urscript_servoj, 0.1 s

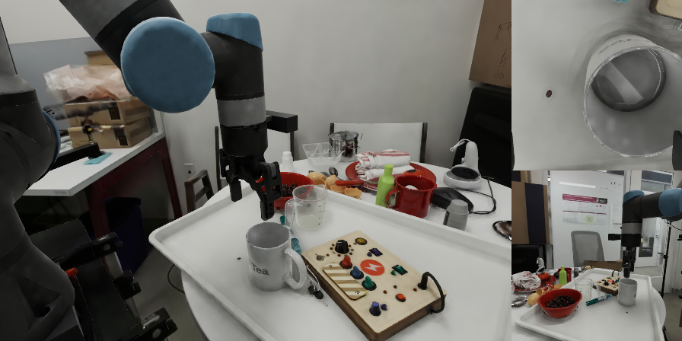R joints -203 -85 145 -150 -90 -21, 357 -9 152, 0 0 -100, -5 -100 0, 85. Camera 90 -358 406, 58 71 -39, 75 -66 -8
servoj([-3.5503, -1.4844, 2.5332, -2.6163, -1.5737, -0.3612])
rq_move(0)

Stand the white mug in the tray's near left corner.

servoj([-3.5442, -1.4392, 2.5334, -2.6616, -1.5737, -0.3551])
rq_move(120)
